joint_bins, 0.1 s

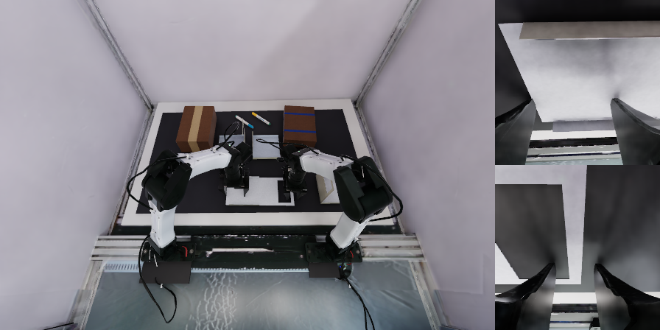R joints 25 101 57 -47 0 25, 226 -180 15, -1 0 -100, 1 -100 0, 36. L joints -41 117 78 -53 2 -40, 240 65 16, -4 -2 -100, -1 -100 2, 71. Camera -101 -15 855, 49 3 -87, 1 -100 -3

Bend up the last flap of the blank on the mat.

128 128 128 128 128 128 98 126 132 135 121 123 125 169
